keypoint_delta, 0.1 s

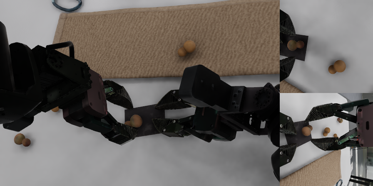R -257 700 290, -87 41 26, 29 -1 96, 20. L -305 689 282, 20 98 3, -19 0 98, 48. Camera 710, -36 84 41, 92 39 0

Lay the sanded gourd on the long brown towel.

R501507497503503502501504494 L500500501500500504502500496
